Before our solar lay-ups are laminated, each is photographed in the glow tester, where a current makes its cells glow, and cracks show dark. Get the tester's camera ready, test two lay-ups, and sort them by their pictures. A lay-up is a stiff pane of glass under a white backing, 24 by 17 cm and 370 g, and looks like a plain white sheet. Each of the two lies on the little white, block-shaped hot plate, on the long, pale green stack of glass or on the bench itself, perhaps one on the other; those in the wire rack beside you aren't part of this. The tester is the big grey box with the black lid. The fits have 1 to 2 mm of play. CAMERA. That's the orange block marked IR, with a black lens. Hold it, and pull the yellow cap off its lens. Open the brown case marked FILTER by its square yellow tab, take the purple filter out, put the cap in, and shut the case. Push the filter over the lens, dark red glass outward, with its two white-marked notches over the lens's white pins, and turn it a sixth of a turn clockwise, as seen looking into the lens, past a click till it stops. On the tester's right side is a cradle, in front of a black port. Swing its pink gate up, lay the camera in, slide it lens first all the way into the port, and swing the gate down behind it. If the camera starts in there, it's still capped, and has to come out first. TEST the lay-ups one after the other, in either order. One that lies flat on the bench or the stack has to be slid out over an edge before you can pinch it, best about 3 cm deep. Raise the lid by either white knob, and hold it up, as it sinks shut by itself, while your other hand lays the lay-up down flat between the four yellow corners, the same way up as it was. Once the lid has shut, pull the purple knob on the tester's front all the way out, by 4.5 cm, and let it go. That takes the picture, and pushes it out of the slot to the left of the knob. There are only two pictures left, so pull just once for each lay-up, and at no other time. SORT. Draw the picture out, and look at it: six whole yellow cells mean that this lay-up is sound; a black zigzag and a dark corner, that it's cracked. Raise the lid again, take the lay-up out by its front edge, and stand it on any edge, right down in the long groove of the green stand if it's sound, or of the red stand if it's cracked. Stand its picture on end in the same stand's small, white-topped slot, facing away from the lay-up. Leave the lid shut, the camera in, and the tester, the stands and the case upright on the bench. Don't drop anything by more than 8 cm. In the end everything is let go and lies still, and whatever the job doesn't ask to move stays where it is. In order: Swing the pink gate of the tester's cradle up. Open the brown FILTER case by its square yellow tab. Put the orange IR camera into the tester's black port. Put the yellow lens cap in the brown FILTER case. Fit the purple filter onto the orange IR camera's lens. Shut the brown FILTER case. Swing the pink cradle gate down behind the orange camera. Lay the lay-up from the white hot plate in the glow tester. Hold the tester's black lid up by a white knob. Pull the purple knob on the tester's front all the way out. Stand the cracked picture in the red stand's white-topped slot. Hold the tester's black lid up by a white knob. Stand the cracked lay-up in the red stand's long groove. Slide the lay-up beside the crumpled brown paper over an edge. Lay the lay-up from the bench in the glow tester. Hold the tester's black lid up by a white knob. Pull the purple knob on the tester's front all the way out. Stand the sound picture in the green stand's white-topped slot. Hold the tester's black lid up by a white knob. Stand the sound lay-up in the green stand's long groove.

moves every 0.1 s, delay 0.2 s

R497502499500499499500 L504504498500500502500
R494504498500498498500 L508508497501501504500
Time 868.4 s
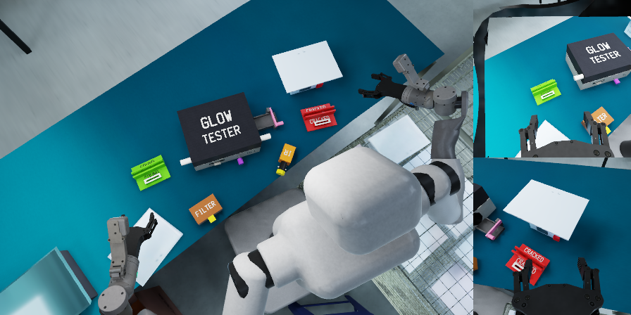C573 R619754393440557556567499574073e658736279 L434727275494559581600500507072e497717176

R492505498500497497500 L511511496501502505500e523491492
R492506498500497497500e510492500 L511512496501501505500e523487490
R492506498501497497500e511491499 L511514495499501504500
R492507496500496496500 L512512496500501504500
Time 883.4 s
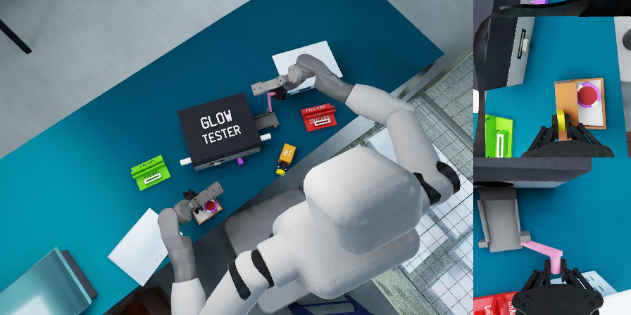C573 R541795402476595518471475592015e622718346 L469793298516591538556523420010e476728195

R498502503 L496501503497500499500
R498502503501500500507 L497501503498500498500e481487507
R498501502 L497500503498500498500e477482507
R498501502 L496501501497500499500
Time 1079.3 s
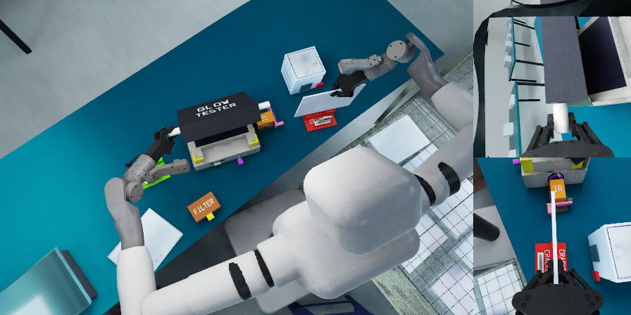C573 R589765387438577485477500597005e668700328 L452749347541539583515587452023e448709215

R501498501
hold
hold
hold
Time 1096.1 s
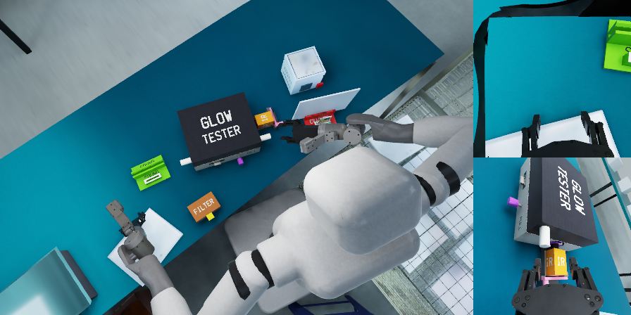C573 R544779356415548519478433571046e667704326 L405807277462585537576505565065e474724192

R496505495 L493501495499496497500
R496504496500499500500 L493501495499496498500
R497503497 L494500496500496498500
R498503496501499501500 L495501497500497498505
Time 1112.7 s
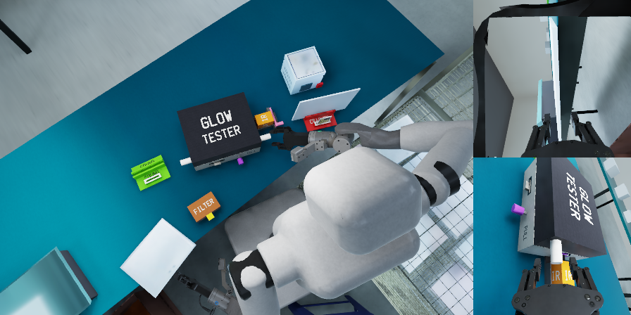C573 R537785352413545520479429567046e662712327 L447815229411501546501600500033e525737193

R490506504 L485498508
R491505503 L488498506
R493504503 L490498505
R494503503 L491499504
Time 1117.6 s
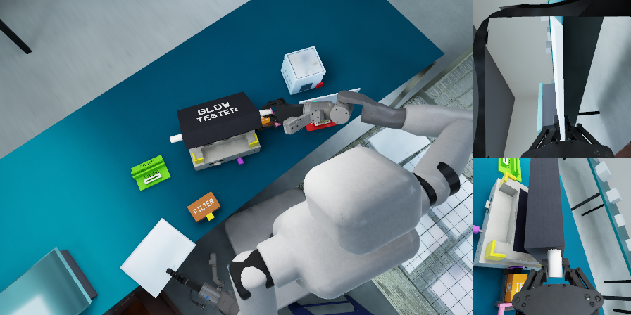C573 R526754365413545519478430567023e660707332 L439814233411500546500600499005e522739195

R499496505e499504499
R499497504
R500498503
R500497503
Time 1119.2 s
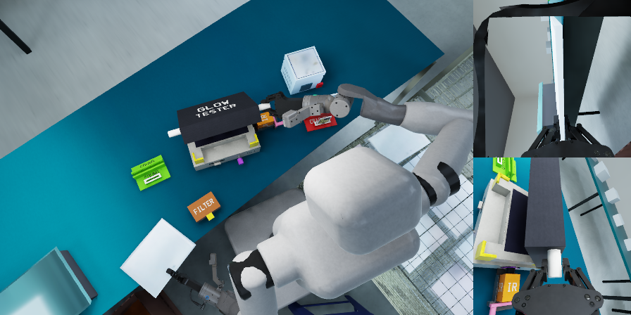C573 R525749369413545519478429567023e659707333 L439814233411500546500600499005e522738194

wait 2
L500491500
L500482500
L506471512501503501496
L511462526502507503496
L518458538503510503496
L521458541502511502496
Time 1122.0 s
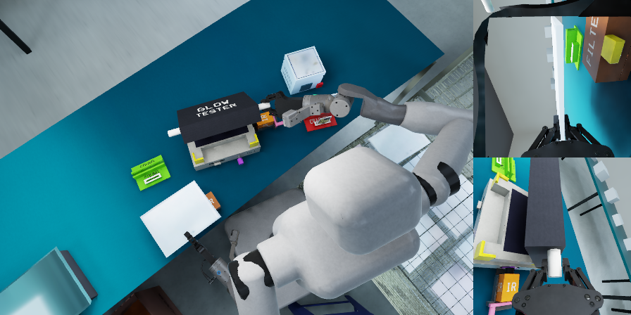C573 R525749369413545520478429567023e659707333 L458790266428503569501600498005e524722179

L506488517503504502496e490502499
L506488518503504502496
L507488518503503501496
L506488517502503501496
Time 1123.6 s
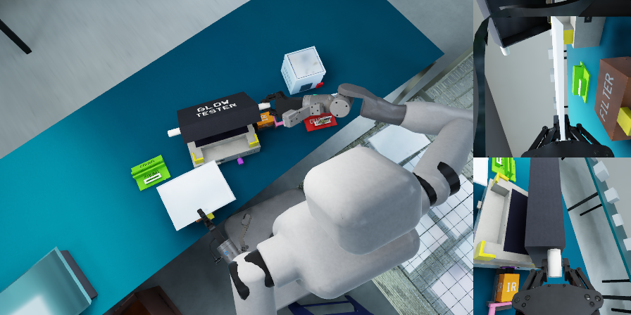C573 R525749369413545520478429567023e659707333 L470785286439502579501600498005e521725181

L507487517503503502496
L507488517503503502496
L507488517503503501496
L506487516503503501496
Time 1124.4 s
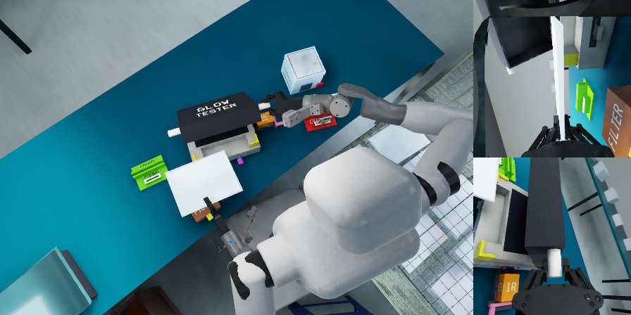C573 R525749369413545520478429567023e659707333 L476782297445503584501600497005e519727182

L507487517503503502496
L507487517503503502496
L507488517503503501496
L506488515503503501496
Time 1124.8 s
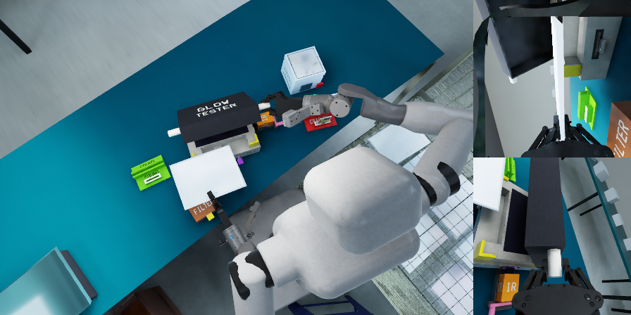C573 R525749369413545520478429567023e659707333 L479781302448503586501600497005e518729184

L506489515503502502496
L507490516503502502496
L507492517502502501496
L507492517
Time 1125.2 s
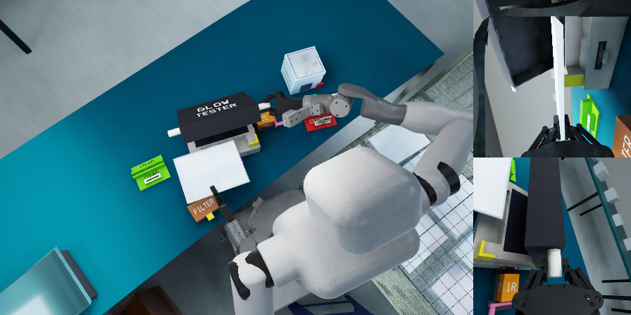C573 R525749369413545520478429567023e659707333 L482780307451502587501600498005e518731186

L507491517503501501496
L507492517503501501496
L507493516503502501496
L506492514503502501496
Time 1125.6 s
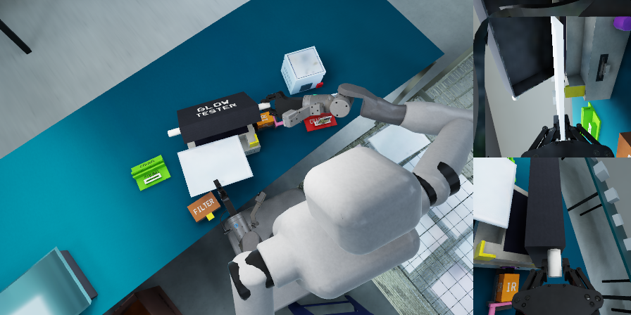C573 R525749369413545520478429567023e659707333 L485781312452503588501600498005e518734188

L506493514502501502496
L507494515
L507495516503500501496
L507495516503501501496
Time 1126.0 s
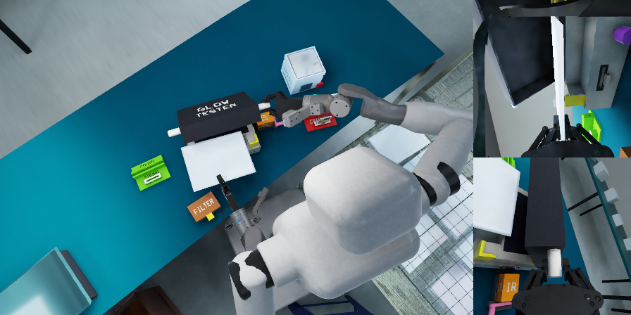C573 R525749369413545520478429567023e659707333 L487781317453503588500600497005e519736191

L507494516e494509511
L507494516e494509511
L507494517
L506494515
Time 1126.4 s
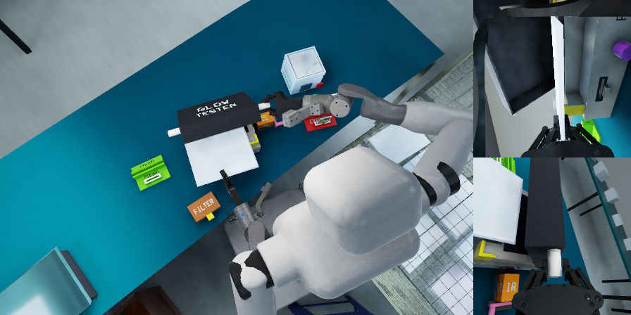C573 R525749369413545520478429567023e659707333 L490783322453503588501600498005e519739195

L503493516
L500493517
L498492518e490509513
L498491518e488509513
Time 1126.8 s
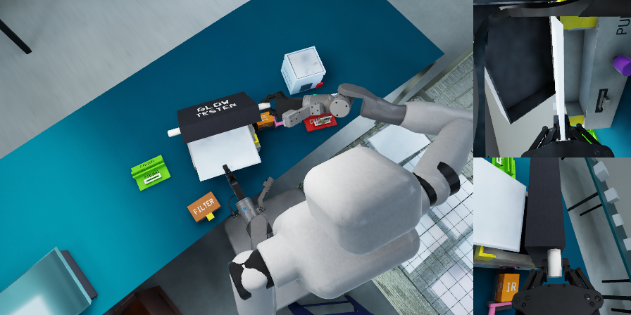C573 R525749369413545520478429567023e659707333 L492784327454503589501600497005e519742199

L499491519503501502496
L498491518503500501496
L498492517
L497491516
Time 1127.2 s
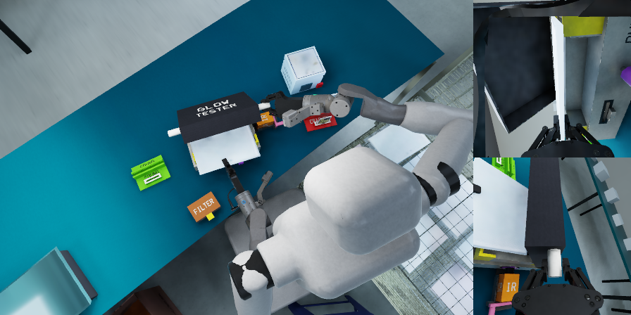C573 R525749369413545520478429567023e659707333 L491784332454502589500600498005e517745203

L496491515e488506511
L496491514502501502496e487506511
L497490514502501502496
L498491513503501501496
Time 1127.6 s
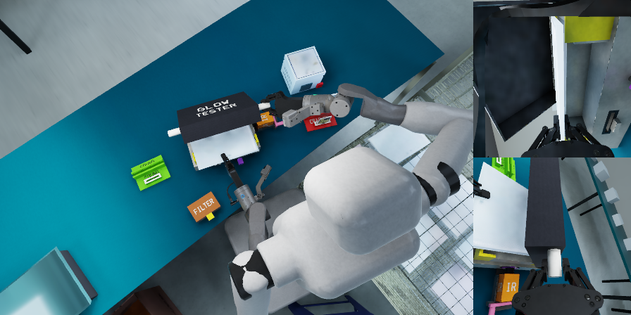C573 R525749369413545520478429567023e659707333 L490784338453503588501600497005e515748208

L498491512503500501496
L497491510503500502496
L497490509503500502496e490503507
L497491509503501501496e489503507
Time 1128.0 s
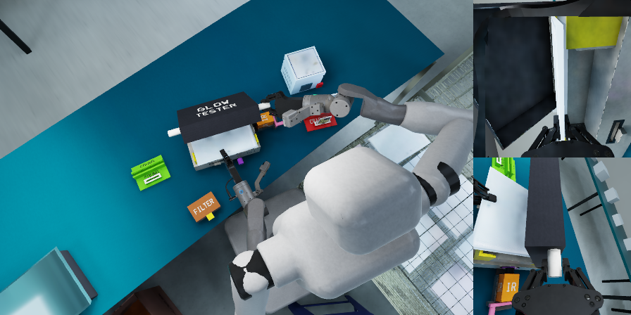C573 R525749369413545520478429567023e659707333 L489784341453503588501600497005e513749211

L499490509503501502496
L499490508502501502496
L499491508
L498490507503500501496
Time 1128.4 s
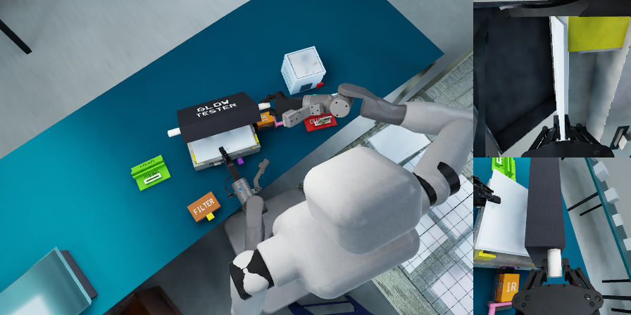C573 R525749369413545520478429567023e659707333 L488785344453503588501600497005e511750213

L498490507503500501496
L498490506503500501496e492502505
L498490506503501502496e491501505
L500491506503501502496
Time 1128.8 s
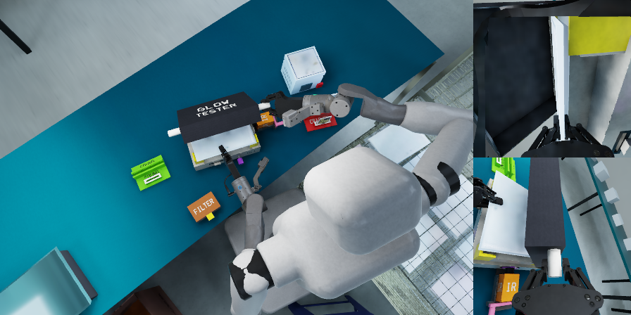C573 R525749369413545520478429567023e659707333 L488785345453503588501600497005e511750214

L500492505503501501496
L499493505
L498493505503500502496
L498493505502500502496
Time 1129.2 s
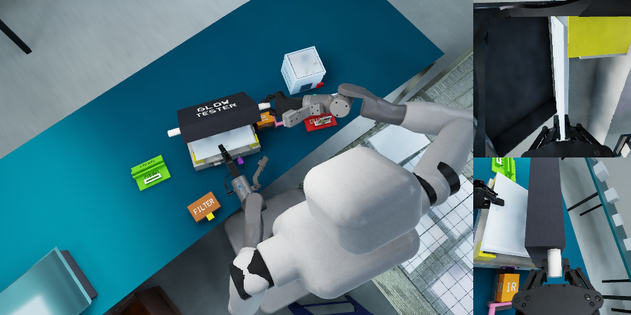C573 R525749369413545520478429567023e659707333 L488785346454503589501600498005e510751216

L498492505
L498492504
L498493504503500501496
L498494504e493501505
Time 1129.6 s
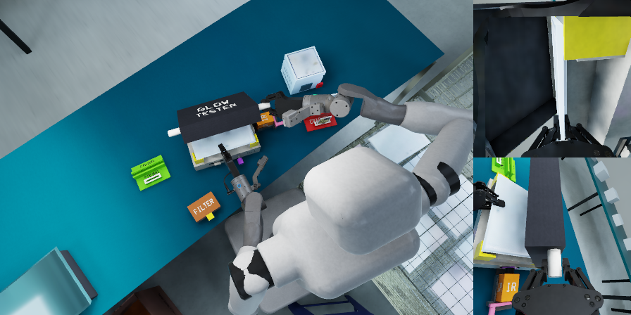C573 R525749369413545520478429567023e659707333 L488786347454503589501600497005e509751217

L498493504e492501504
L499493503
L500493502
L500493502
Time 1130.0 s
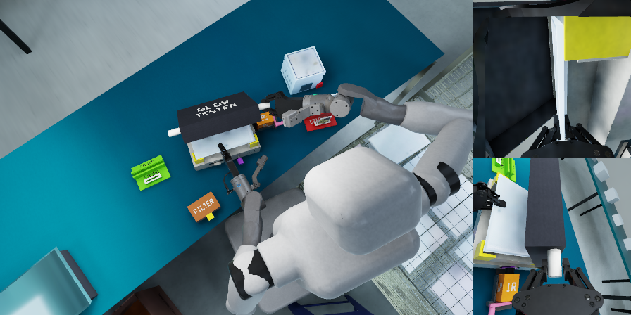C573 R525749369413545520478429567023e659707333 L487786347453502588501600498005e508751218

L500493502
L499493502
L499495501
L500496501
L500497501
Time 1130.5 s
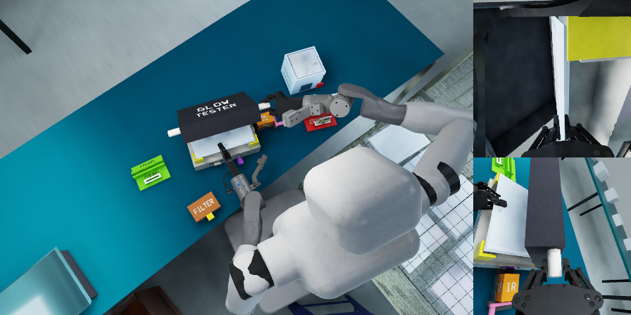C573 R525749369413545520478429567023e659707333 L487785348453501588500600499005e508751218

hold
hold
hold
hold
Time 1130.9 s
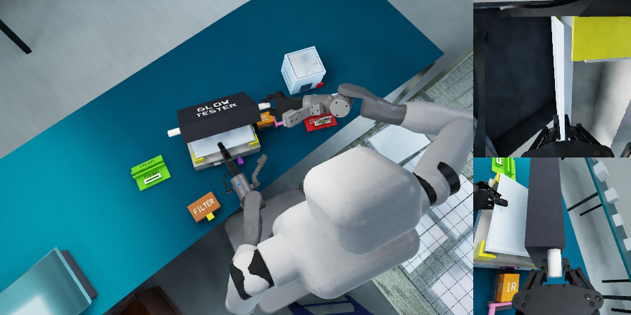C573 R525749369413545520478429567023e659707333 L487784348453500589500600500005e508751218

L501501501
hold
L501503501
L501504500
L501505500
L501505500
L500505500
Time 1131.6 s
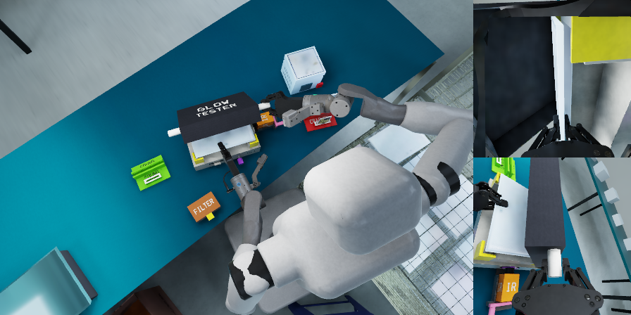C573 R525749369413545520478429567023e659707333 L487784348453500589500600500005e508751218

L500505500
L499505500e495500501
L499505500e494500502
L500504500
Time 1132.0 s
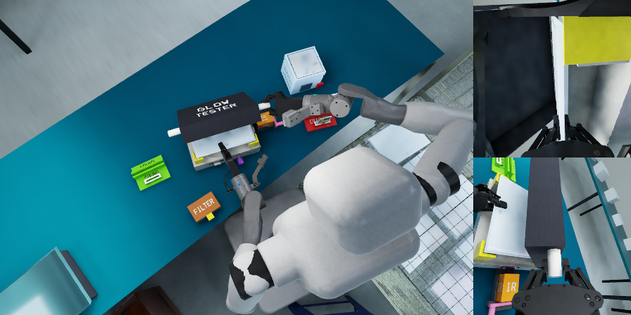C573 R525749369413545520478429567023e659707333 L487786348453500589500600500005e508751219

L501505499
L500504499
L500504500
L501504500
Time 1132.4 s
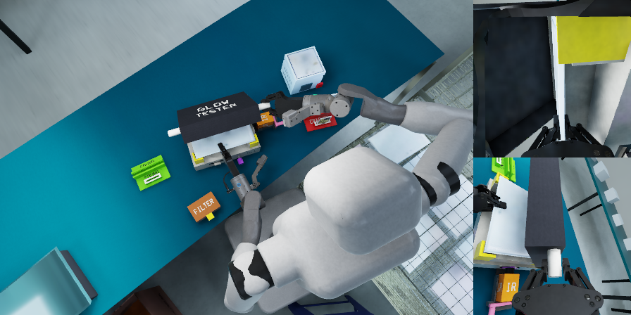C573 R525749369413545520478429567023e659707333 L487787348453499589500600500005e507752220

L501505500
L500505500
L500505500
L500504499
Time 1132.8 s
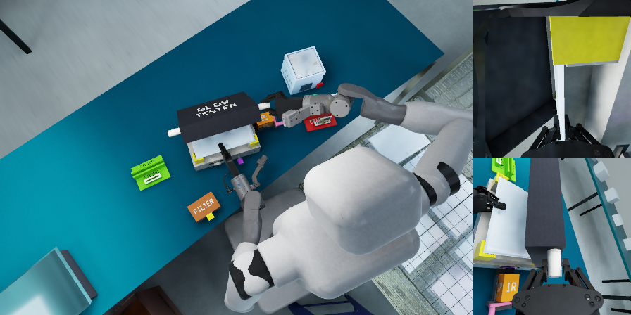C573 R525749369413545520478429567023e659707333 L487788348454500589500600500005e507752220

L499504499
L499504499
L499504499
L499504499
L499504499
L499503499
L499503499
L500501500499500500518
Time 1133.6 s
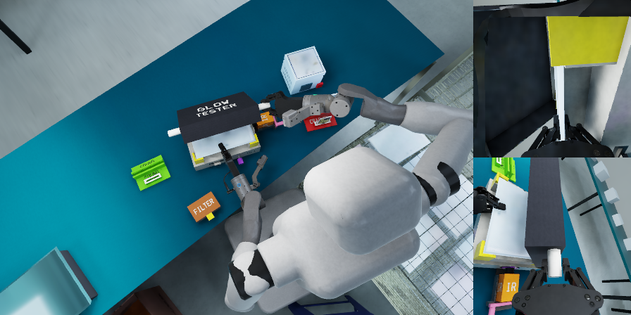C573 R525749369413545520478429567023e659707333 L488788348454499589500600501005e507752220

L500500500499500500518
L503499495499500500514
L506499489
L509502486
L508502487
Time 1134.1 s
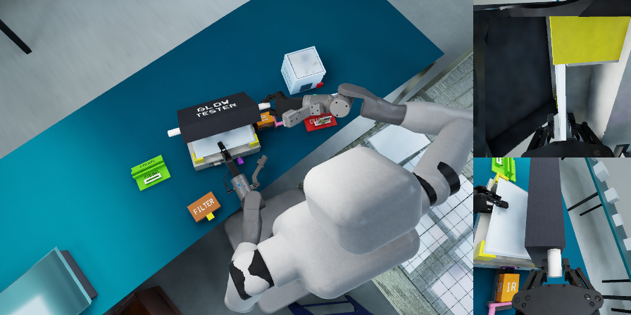C573 R525749369413545520478429567023e659707333 L488788347453500588499600500022e507752219

L507501488
L507500489
L507501490
L506501491
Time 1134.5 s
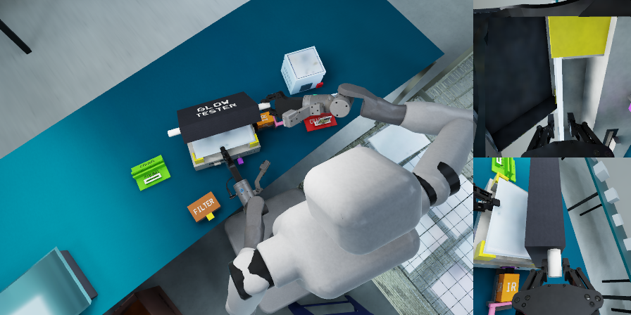C573 R525749369413545520478429567023e659707333 L490788343453500589500600500022e508750216

L505501492
L505500493
L505500494
L504501494
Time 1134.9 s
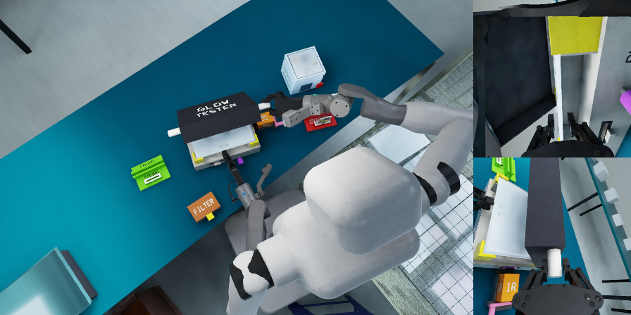C573 R525749369413545520478429567023e659707333 L492788340453500589500600500022e509750214

L504501494
L504501495
L504500495
L504500496
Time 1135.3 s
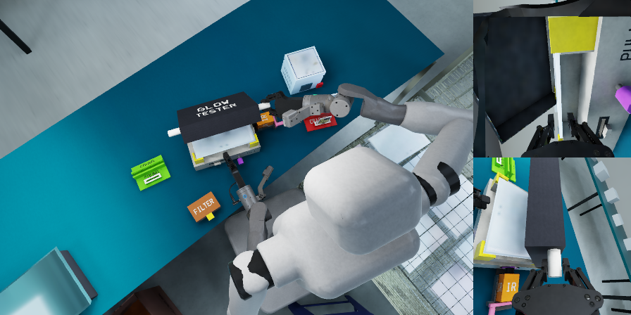C573 R525749369413545520478429567023e659707333 L493788338453500589500600500022e509749212

L503501496
L503501496
L503500496
L503500496
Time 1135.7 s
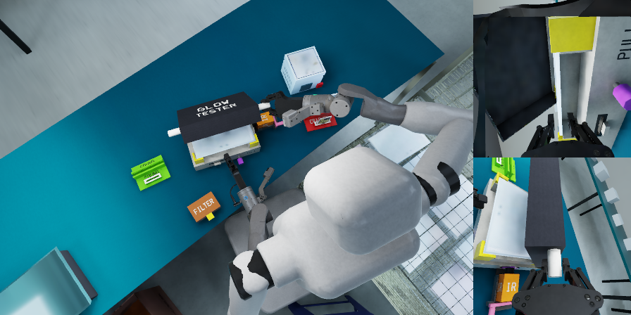C573 R525749369413545520478429567023e659707333 L493788337454500589499600500022e509749211

L503500496
L503501496
L503501497
L503501497
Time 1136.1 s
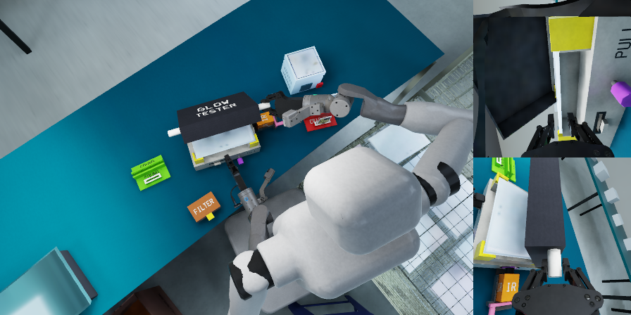C573 R525749369413545520478429567023e659707333 L494788335453500589500600500022e510748210

L504501496
L504500496
L503500497
L502500498
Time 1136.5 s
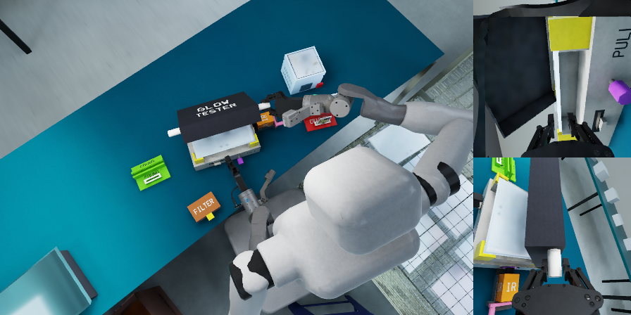C573 R525749369413545520478429567023e659707333 L495788334453500589500600500022e510748209

L502501498
L502500499
L502501499
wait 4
R501505496 L500500499500500498500
R502509493 L500501499500499495500
R503513489 L500500500501499494500
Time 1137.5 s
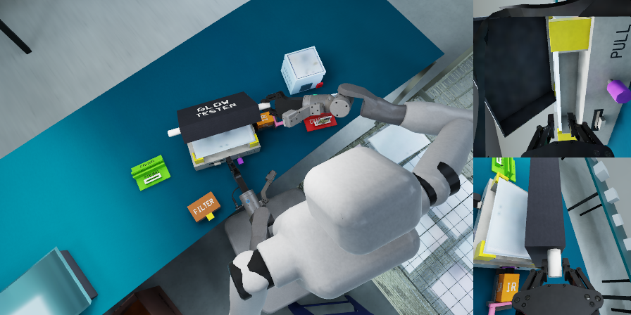C573 R525749369413545520478429567023e659707333 L495788334454500589500600500022e510748209

R503513489 L500500500501499494500
R503513489 L499500500500499494500
R503513489 L499500500500499494500
R503513489 L499499499501499494500
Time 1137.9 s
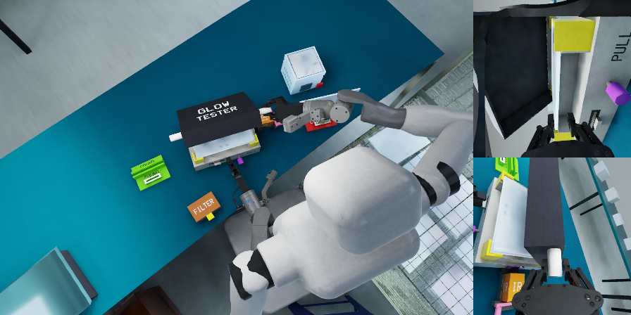C573 R526753366413545520479429567023e660708332 L496789333453504588508600500022e511747208

R503513489 L500500499501499494500
R503514490 L500500500500499494500
R502514491 L499500500500498494500
R502515492 L499499500501498494500
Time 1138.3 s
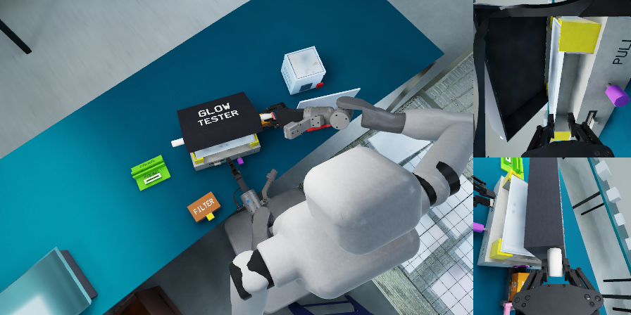C573 R527758362413545520479429567023e661709331 L496789333453507588516599500022e512747207

R502515492 L500500499501499494500
R502515491 L499500499500499494500
R502514491 L499500499500499494500
R501514492 L499499500501499494500
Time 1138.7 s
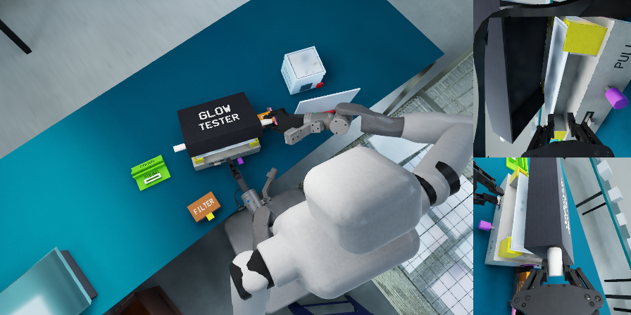C573 R528764360413545520479429567023e661710329 L496789333452511587524597501022e513747206

R500514493 L499500500501499494500
R500515494 L499500500500499494500
R500515494e498510494 L500500500500499494500
R501515494e498510494 L500500499501498494500
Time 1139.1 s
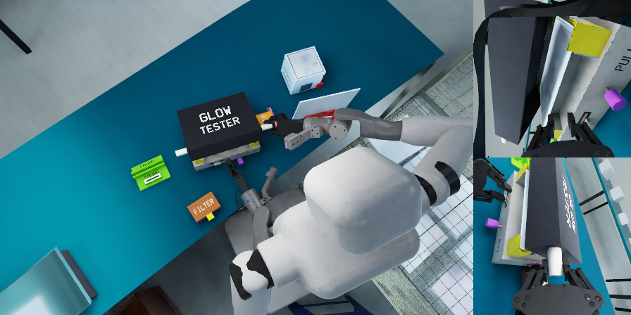C573 R529769358413545520478429567023e661711328 L496789332452515586532595501022e514746205

R501515494 L499500499501498494500
R500514495 L499499500501499495500e496500499
R500515495 L499499500500499494506e495500499
R500515496 L500499500500499494506
